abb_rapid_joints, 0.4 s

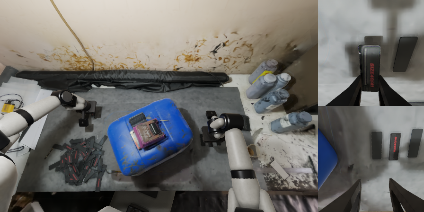R joints -16 34 -20 -96 44 89 7, 461 -244 120, 0 0 -100, 33 -95 0, 38. L joints -17 59 -33 -76 -93 -43 -21, 427 424 44, 18 8 -98, -34 94 1, 21. Torso joints 689. Base. Camera 234 -67 822, 40 14 -90, 33 -94 0
T_ROB_R: MoveAbsJ [-16.4,33.8,-20.0,-96.3,44.1,89.1,7.1], vmax, fine, tool0;
T_ROB_R: g_MoveTo 37.7;
T_ROB_L: MoveAbsJ [-17.2,58.8,-33.4,-76.5,-92.7,-42.6,-20.8], vmax, fine, tool0;
T_ROB_L: g_MoveTo 21.1;
Set_torso [688.5];
Set_base [0.0,0.0,0.0];

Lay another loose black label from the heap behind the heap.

T_ROB_R: g_MoveTo 37.9;
T_ROB_L: MoveAbsJ [-17.1,55.8,-32.3,-72.9,-96.5,-42.7,-18.5], vmax, fine, tool0;
T_ROB_L: g_MoveTo 10.6;
